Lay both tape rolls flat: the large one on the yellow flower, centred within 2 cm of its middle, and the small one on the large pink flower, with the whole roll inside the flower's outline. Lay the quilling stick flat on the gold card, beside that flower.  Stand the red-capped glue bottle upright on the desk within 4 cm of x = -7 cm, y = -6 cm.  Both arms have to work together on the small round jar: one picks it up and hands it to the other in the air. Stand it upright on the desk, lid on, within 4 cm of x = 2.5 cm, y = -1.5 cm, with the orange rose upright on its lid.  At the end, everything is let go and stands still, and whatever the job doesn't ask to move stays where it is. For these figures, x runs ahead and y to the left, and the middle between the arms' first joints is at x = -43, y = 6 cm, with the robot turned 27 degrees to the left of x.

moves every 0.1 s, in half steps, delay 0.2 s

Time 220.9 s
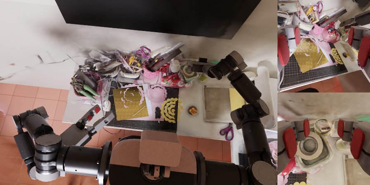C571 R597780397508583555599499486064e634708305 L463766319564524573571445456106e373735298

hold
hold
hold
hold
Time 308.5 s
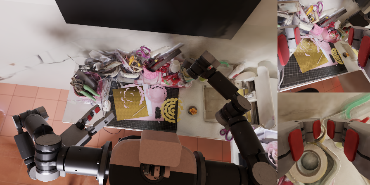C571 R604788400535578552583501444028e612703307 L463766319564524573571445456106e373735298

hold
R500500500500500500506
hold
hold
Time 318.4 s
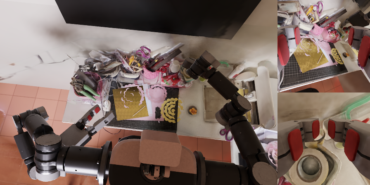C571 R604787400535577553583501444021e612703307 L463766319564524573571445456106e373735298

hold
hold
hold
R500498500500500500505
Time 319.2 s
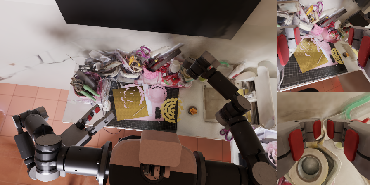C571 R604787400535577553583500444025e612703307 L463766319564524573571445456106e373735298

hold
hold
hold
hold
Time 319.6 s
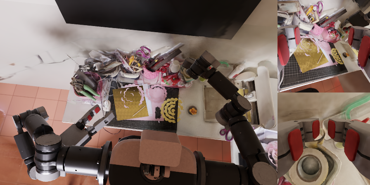C571 R604787400535577553583500444025e612703307 L463766319564524573571445456106e373735298

hold
hold
hold
hold
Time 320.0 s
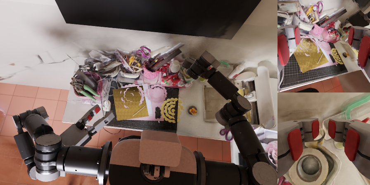C571 R604787400535577553583500444024e612703307 L463766319564524573571445456106e373735298

hold
hold
hold
hold
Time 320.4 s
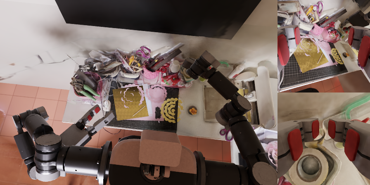C571 R604787400535577553583500444021e612703307 L463766319564524573571445456106e373735298

hold
hold
hold
hold
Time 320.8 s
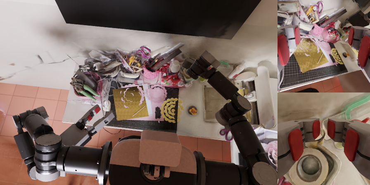C571 R604787400535577553583500444020e612703307 L463766319564524573571445456106e373735298

hold
hold
R500500500500500500505
hold
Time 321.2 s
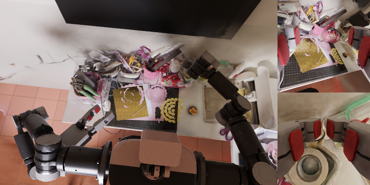C571 R604787400535577553583500444026e612703307 L463766319564524573571445456106e373735298

hold
hold
hold
hold
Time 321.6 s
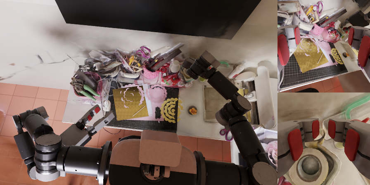C571 R604787400535577553583500444025e612703307 L463766319564524573571445456106e373735298

hold
hold
hold
hold
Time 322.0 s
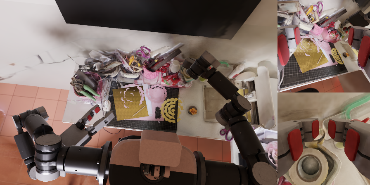C571 R604787400535577553583500444022e612703307 L463766319564524573571445456106e373735298

hold
hold
hold
R500502500500500500505
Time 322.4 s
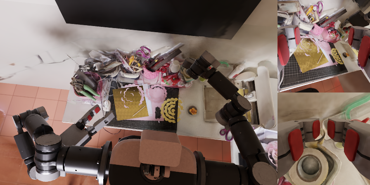C571 R604787400535577553583500444020e612703307 L463766319564524573571445456106e373735298

R501498498
R499494497
R498494499
R498494499
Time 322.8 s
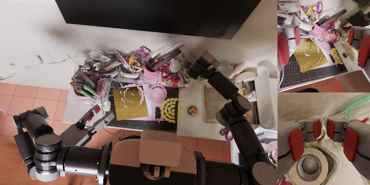C571 R604787400535578552583500444025e612703307 L463766319564524573571445456106e373735298

R498496499
hold
hold
hold
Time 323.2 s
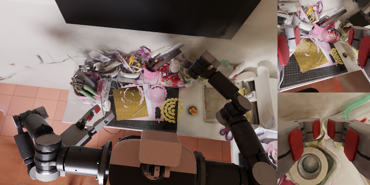C571 R604786400535578553583500444025e612702307 L463766319564524573571445456106e373735298

hold
hold
hold
hold
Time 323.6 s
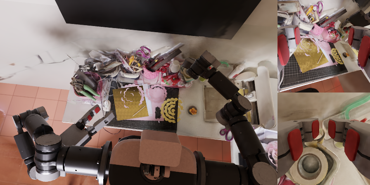C571 R604786400535578553583500444025e612702307 L463766319564524573571445456106e373735298

hold
hold
hold
hold
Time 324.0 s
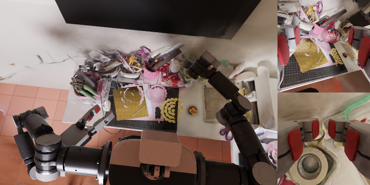C571 R604786400535578553583500444021e612702307 L463766319564524573571445456106e373735298

hold
hold
hold
hold
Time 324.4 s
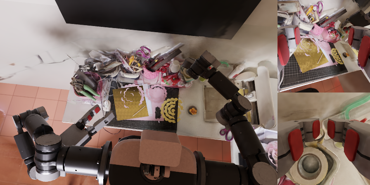C571 R604786400535578553583500444020e612702307 L463766319564524573571445456106e373735298

hold
hold
hold
hold
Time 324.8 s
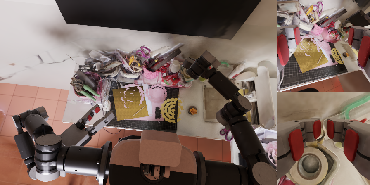C571 R604786400535577553583500444023e612702307 L463766319564524573571445456106e373735298

hold
hold
hold
hold
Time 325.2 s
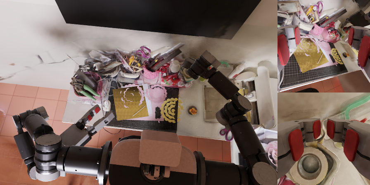C571 R604786400535577553583500444025e612702307 L463766319564524573571445456106e373735298

hold
hold
hold
hold
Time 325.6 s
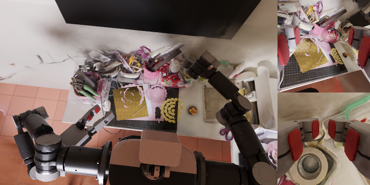C571 R604786400535577553583500444024e612702307 L463766319564524573571445456106e373735298

hold
hold
hold
hold
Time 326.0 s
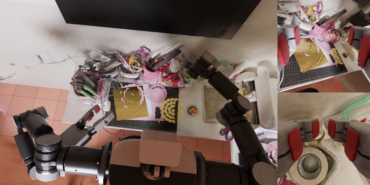C571 R604786400535577553583500444021e612702307 L463766319564524573571445456106e373735298

hold
hold
hold
hold
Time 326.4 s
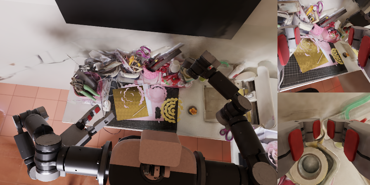C571 R604786400535577553583500444022e612702307 L463766319564524573571445456106e373735298

hold
hold
hold
hold
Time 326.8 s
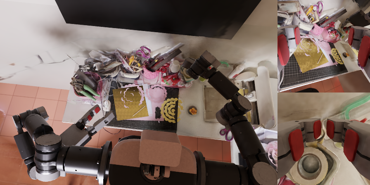C571 R604786400535577553583500444025e612702307 L463766319564524573571445456106e373735298

hold
hold
hold
hold
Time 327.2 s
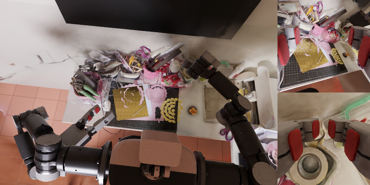C571 R604786400535577553583500444025e612702307 L463766319564524573571445456106e373735298

hold
hold
hold
hold
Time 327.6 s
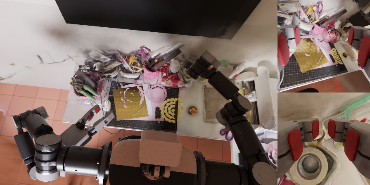C571 R604786400535577553583500444021e612702307 L463766319564524573571445456106e373735298

hold
hold
hold
hold
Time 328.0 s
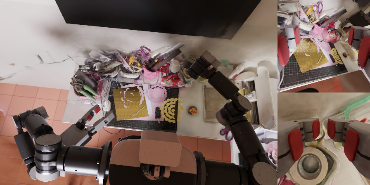C571 R604786400535577553583500444020e612702307 L463766319564524573571445456106e373735298

hold
hold
hold
hold
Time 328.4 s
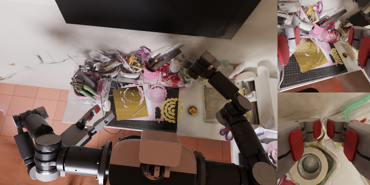C571 R604786400535577553583500444024e612702307 L463766319564524573571445456106e373735298

hold
hold
hold
hold
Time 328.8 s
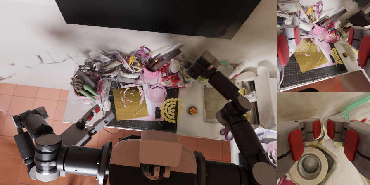C571 R604786400535577553583500444025e612702307 L463766319564524573571445456106e373735298

hold
hold
hold
hold
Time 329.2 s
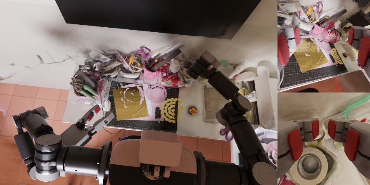C571 R604786400535577553583500444025e612702307 L463766319564524573571445456106e373735298

hold
hold
hold
hold
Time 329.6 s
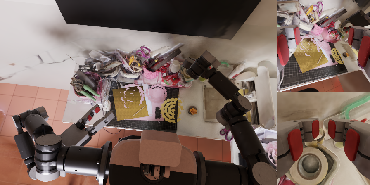C571 R604786400535577553583500444022e612702307 L463766319564524573571445456106e373735298

hold
hold
hold
hold
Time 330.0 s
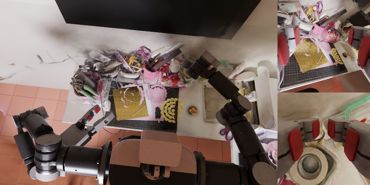C571 R604786400535577553583500444020e612702307 L463766319564524573571445456106e373735298

hold
hold
hold
hold
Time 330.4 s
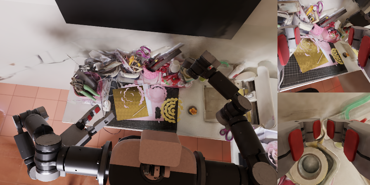C571 R604786400535577553583500444023e612702307 L463766319564524573571445456106e373735298

hold
hold
hold
hold
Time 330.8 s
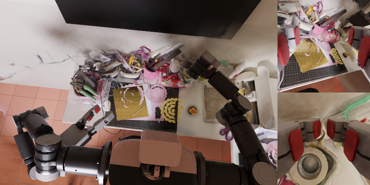C571 R604786400535577553583500444025e612702307 L463766319564524573571445456106e373735298

hold
hold
hold
hold
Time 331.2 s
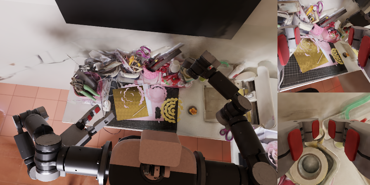C571 R604786400535577553583500444025e612702307 L463766319564524573571445456106e373735298

R500488500500500500505
R499476497
R499474497
R499476494500498500507
